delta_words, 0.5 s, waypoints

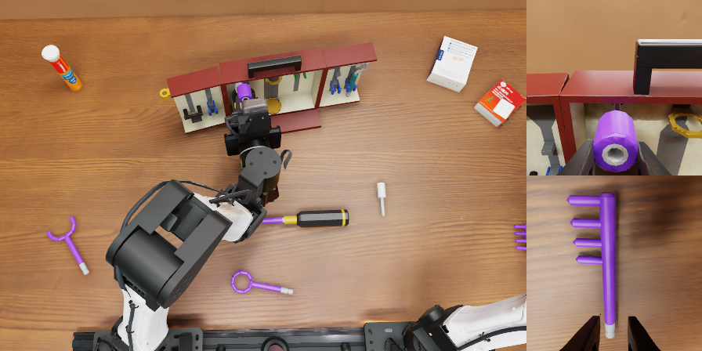R 544 856 134, 0 99 -13, 100 -1 -8, 20. L -34 760 406, -18 6 98, 98 1 18, 26. Camera 919, 0 95 32, 100 0 0

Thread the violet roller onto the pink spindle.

R right 0 close 1 L right 1 down 1 away 2 tipright 1 close 26
